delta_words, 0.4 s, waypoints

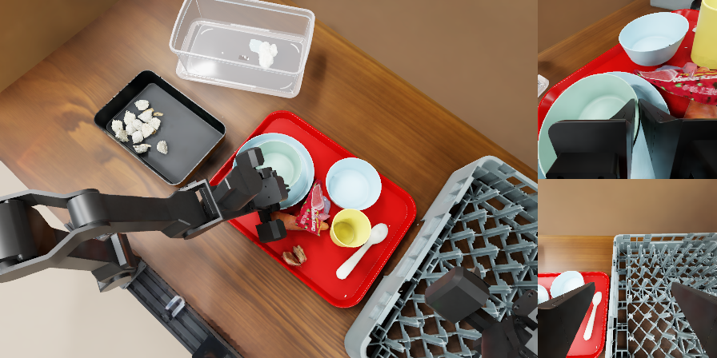R 311 468 -9, 48 64 60, 77 1 -63, 86. L 41 708 208, 72 59 37, 30 22 -93, 3. Camera 762, 1 95 31, 100 -1 0

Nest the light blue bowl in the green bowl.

R right 0 L left 6 up 15 near 2 ccw 1 open 15
